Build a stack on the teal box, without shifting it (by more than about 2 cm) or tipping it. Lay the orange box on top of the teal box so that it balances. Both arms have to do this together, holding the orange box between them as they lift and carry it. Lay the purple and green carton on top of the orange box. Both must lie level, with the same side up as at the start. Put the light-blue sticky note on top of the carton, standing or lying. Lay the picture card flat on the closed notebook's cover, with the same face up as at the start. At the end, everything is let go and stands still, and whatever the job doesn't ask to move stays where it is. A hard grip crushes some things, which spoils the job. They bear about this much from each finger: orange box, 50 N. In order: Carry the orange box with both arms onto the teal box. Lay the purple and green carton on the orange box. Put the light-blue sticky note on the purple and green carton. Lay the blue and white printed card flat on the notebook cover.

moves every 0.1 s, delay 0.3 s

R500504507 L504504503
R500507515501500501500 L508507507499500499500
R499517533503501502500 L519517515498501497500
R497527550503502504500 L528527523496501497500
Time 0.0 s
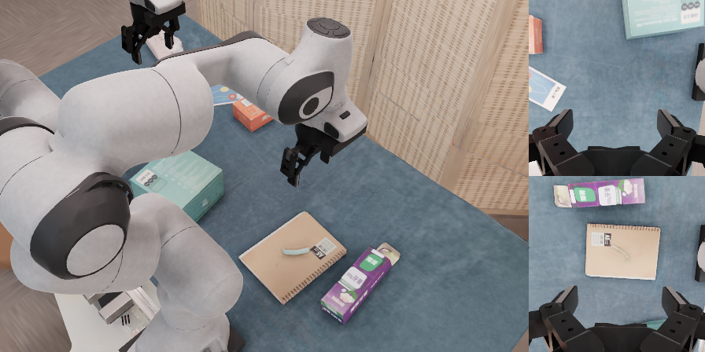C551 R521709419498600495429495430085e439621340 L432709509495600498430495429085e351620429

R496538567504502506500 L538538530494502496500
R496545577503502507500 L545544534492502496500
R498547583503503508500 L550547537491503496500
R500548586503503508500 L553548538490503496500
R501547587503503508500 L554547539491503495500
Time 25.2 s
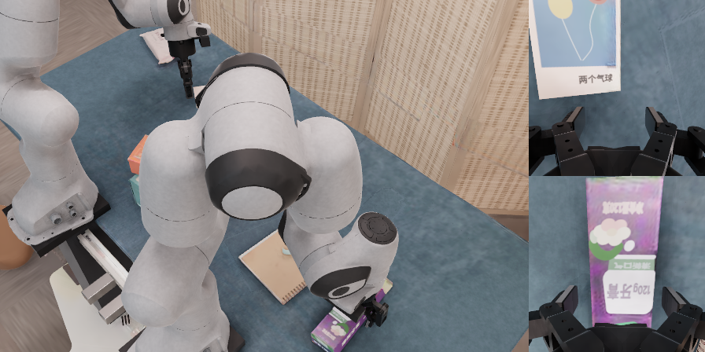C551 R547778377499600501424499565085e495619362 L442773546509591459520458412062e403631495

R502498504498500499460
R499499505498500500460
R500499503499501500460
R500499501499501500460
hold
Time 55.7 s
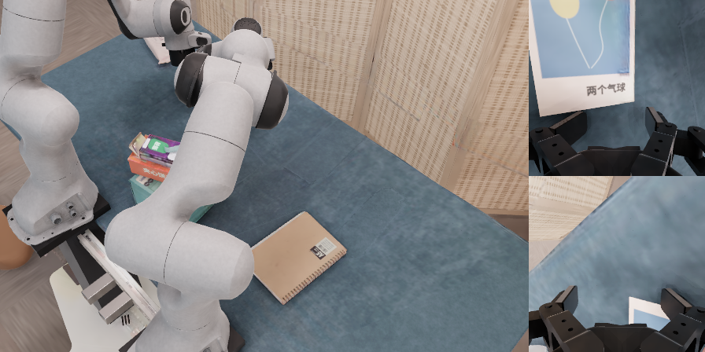C551 R478779573489587548519550415085e484675441 L442781546509591459520458411062e406635499

R489504494493499529500 L500499500
R488500497493498531500 L500499499
R486493499495496531500 L500499499
R484489501497495530500 L499499499
R482489503499495523500 L499499499
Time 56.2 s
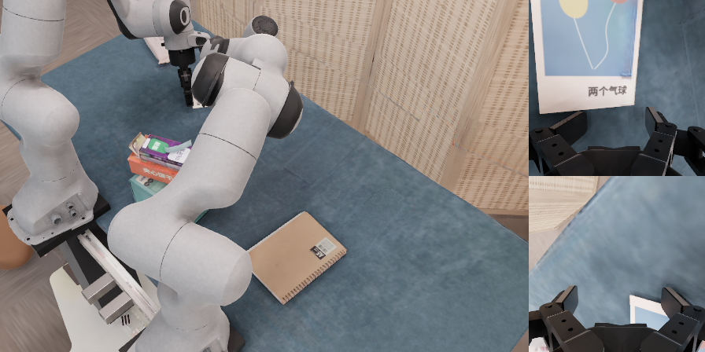C551 R479778571474586543509547412085e491677439 L442781546509591459520458412062e406635499

R480489504501494519493 L498499499
R478490503503493515493 L498499498
R477490502504493513494 L498499498
R476490500503493513500 L498499498
R476491499503493512500 L497499498
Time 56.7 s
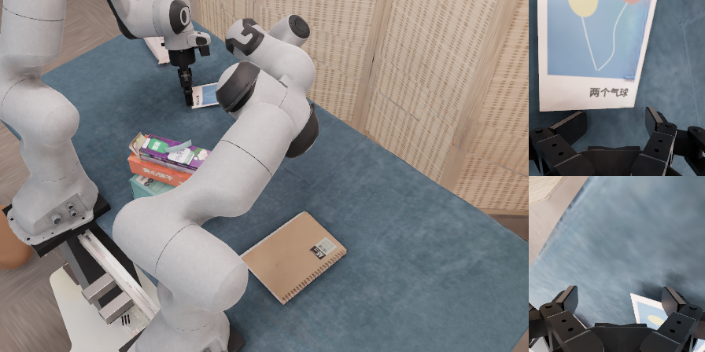C551 R480774570452579538499543410082e500683436 L442781546509591459520458412062e406635499

R475492498503492511500 L497499498
R473493498504492510500 L497499498
R474495499503493509500 L497499498
R475497499503494508500 L497498498
R476499499502495508500 L497498498
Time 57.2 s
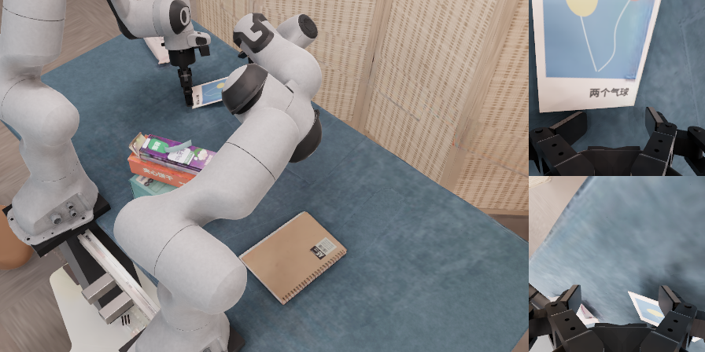C551 R479771570445575537500544410078e502684435 L442781546509591459520458412062e406635499

R477500499502496508500 L497498498
R478500499502496507500 L498498499
R480500499502496507500 L498498499
R483501500501497506500 L498498499
R490501501501498503500 L499498499
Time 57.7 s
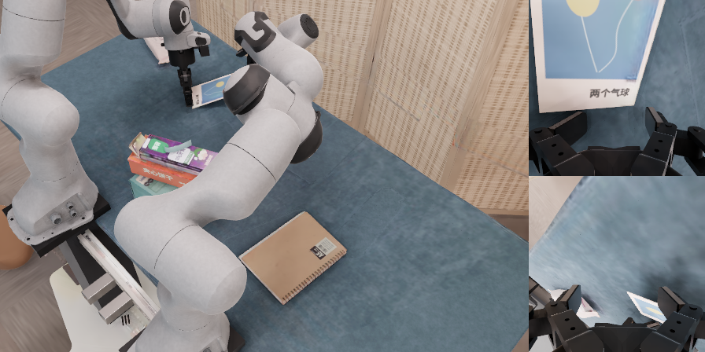C551 R477769569442573536502546411078e503684435 L441781546509591459520458412062e406635499

R499501502
R505499503
R507497503
R506498502 L499502499
R504499501 L499502499
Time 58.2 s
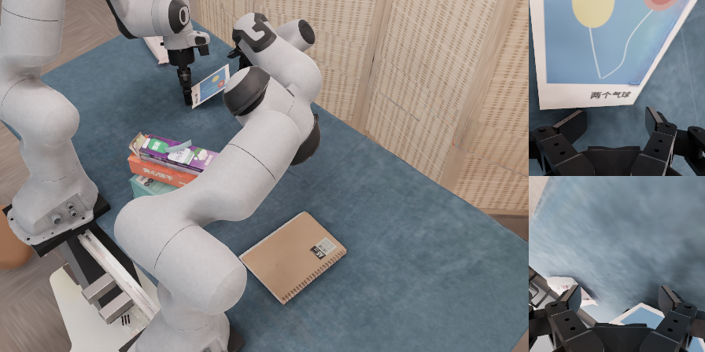C551 R471770568436568535502547412078e503686436 L441781546510591459520458411062e405634499

R501501499 L499502499
R500502498 L499502499
R500502498 L499502500
L499502500
L499502500
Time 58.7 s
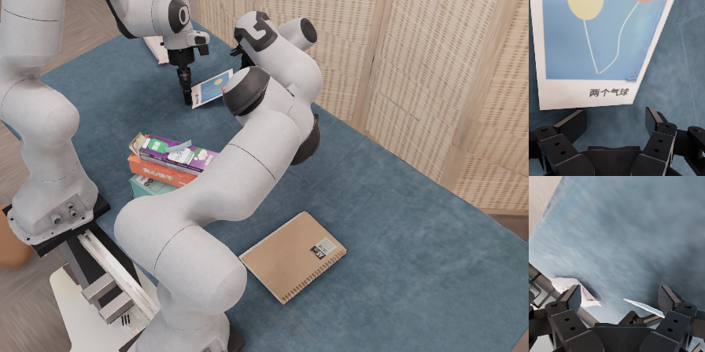C551 R472769570436568536502548412078e502686436 L441781546510591459520458411062e405634499

hold
R501498499
R501498499
hold
hold
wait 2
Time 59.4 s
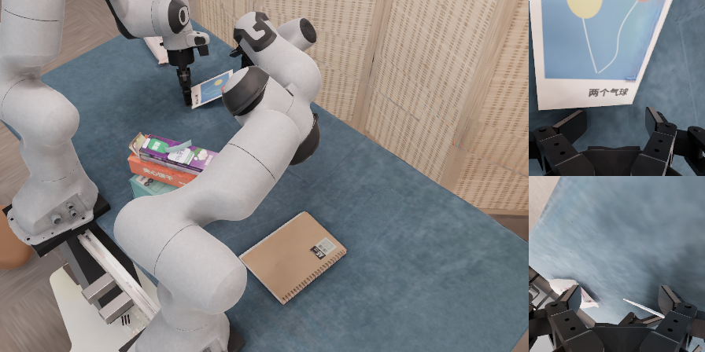C551 R472769569437569536502547412078e502686436 L441781546510591459520458412062e405634499

R499501499
R499501499
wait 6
L500500502
L501500502
R498499498502498500500 L501500502
R497498497504495500500 L502500502
R494495493510489499488 L501500502
R491493491514484499488 L502500502
R490491489518481499482 L502500502
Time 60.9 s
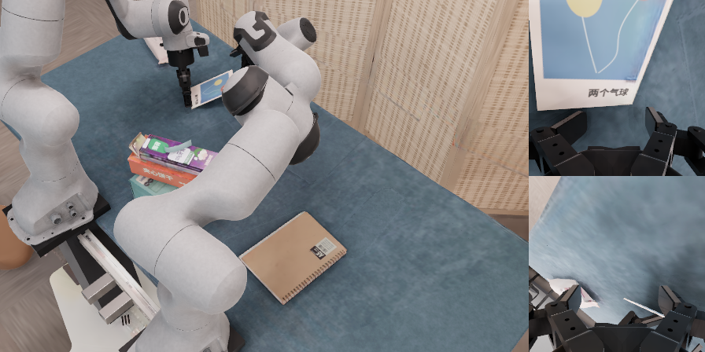C551 R472769569437569535503548412078e502686436 L441781545509591459520457412062e405634499

R492490487520480499493 L501500502
R494491488521480499488 L501500502
R496492488521480499493 L502500502
R497494490522481499488 L502500502
R497495491523481499493 L502499502
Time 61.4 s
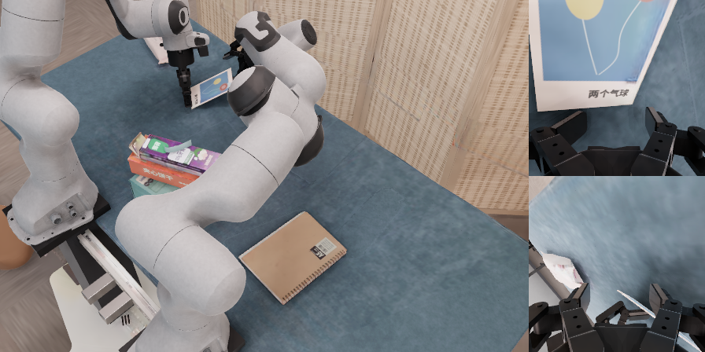C551 R469767567432565534521561424060e505685434 L441781545509591459520458412062e405634499

R498497492523482498489 L502499502
R499498492524482498494 L502499502
R500498493524482498490 L501499502
R500497494525482498495
R501498495525483499489
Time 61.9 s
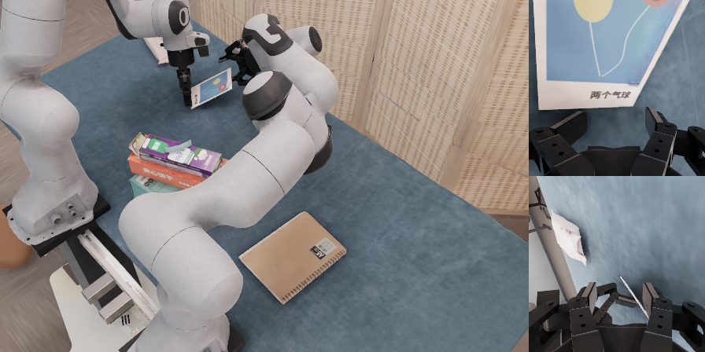C551 R468765563425558532538577449046e510687431 L441781546509591459519458412062e405635499

R502499496526484499493
R503500497526485499487
R505500497526486499492
R505500499522488499491
R506500500518491500500e504515497
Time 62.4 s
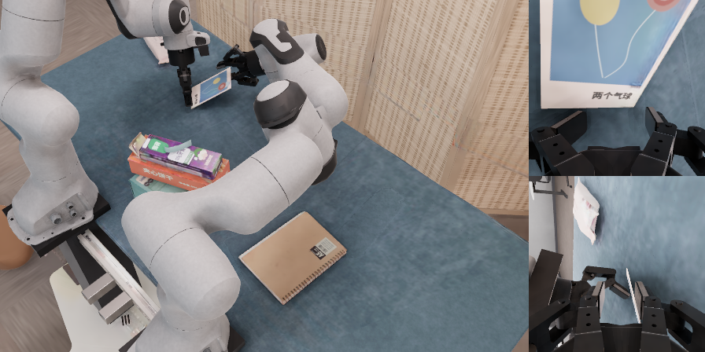C551 R467764560419551531548586483032e514691428 L441781546509591459519458411062e405635499

R509505503512495500490e499513500
R512509506507498500492
R511508507504500501478
R509506508503500501485
R506504509503501501486
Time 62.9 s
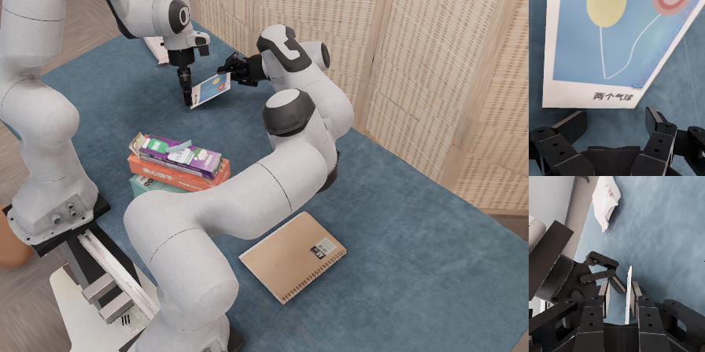C551 R467764557416545529549587507022e517695427 L441781546509591459519458411062e405635499

R503503509503501501500
R502502509503501501500
R503502508503501501500
R502502508503501501497
R502501506
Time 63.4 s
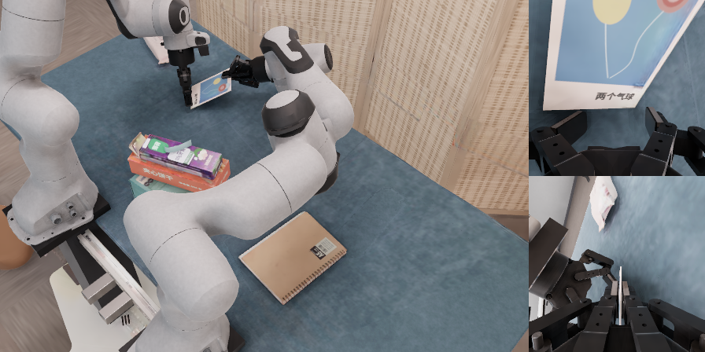C551 R469766557416546529550586509003e516696427 L441781546509591459520458411062e405635499

R502501504
R502501502
R503495501 L499494498
R505490501 L497488498
R510478501 L493475497
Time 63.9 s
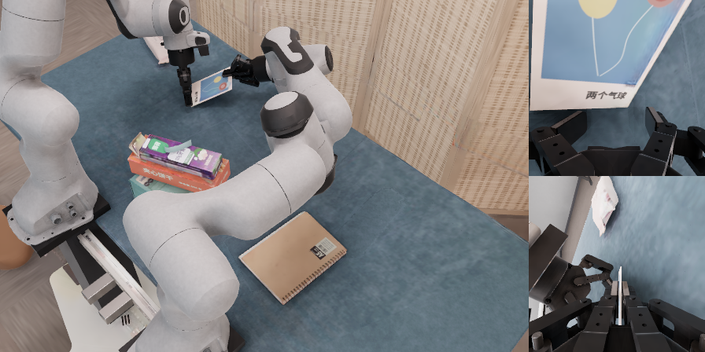C551 R469766559416544531549587510003e515697428 L441781546509591459520458411062e405635499

R513467501 L489462496
R513466499 L488457496
R512468497e502475498 L487457494
R508477494497499499497e502477498 L489468492
R504486493496499499497 L491479489
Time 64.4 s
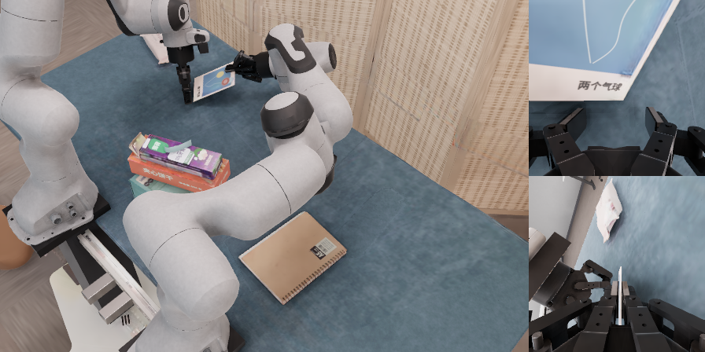C551 R472762562415542533548587512002e515697428 L440778547509591459520458411062e404633498

R502494492496499498497 L492487488
R501498492496499498497 L493491488
R500499492496499498497 L493492489
R500498493496499498497 L495491491
R500497494497499498497 L497491494
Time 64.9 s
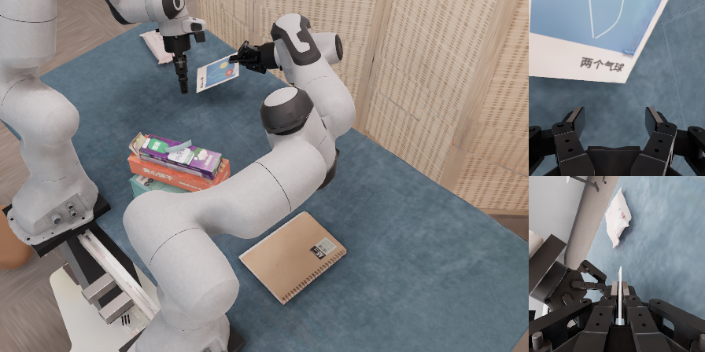C551 R474755562415541533547587513002e516694428 L439771547509591459520458411062e401629494

R499496495497499498497 L498493497
R499497496 L499496500
R498499496
R498501497 L500503502
R499503498 L501504501
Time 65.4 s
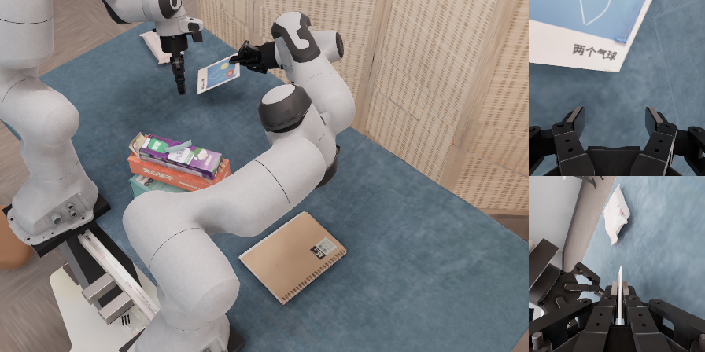C551 R475755561415543531549587512003e515692428 L438768545509591459520458411062e400627492

R500502499 L501504501
L501504501
L501504502
L501504502
L501504502
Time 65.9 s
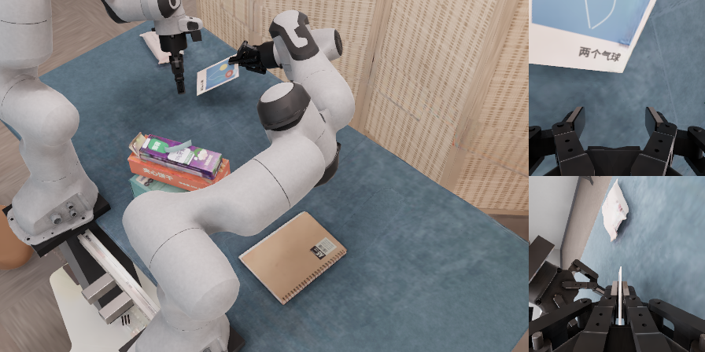C551 R474755560416545530549586510003e515691428 L437768545510591459520458411062e399627491

L501503502
L502502502
L502501503
R498499501 L502500504
L502500504
L501500502
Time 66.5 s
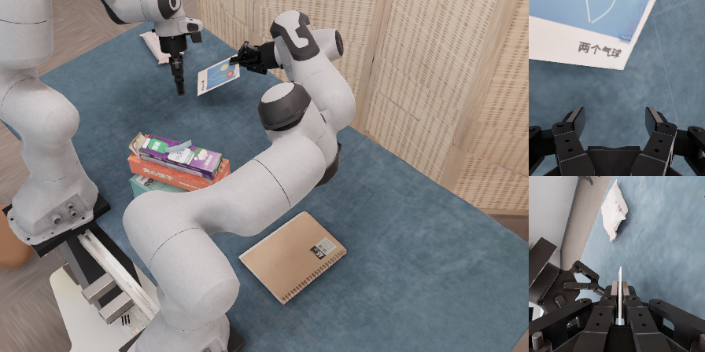C551 R474755560416545530549586510003e515691427 L437768544509590458520457412062e399627492

hold
hold
hold
R502501492
R504500484501498500497
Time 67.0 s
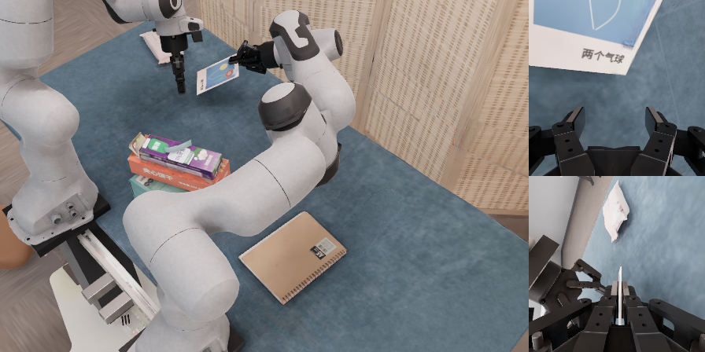C551 R474755560415544530549587510003e516691427 L438768545509591459520458411062e400628492

R509499464501495500497
R514498446501492499497
R518498426501489498497
R521497412501487497497
R521497403500485496497
R521498400500485495497
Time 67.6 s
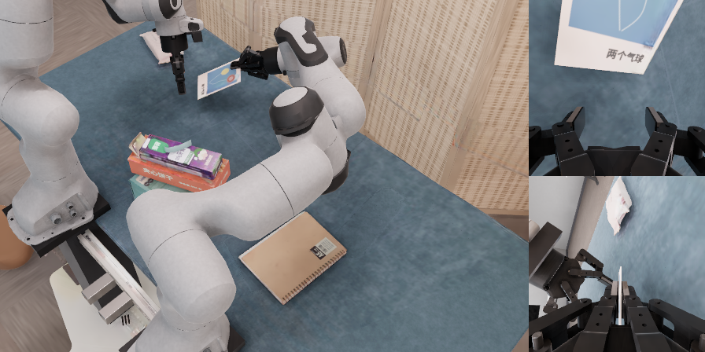C551 R476755553414541529546588511003e522689421 L438769545509591459520458412062e400628492

R525500402500485494497
R528502406500485494497
R536504410500484494497
R542506414500484494497e507469460
R548507418500485494497e504472465
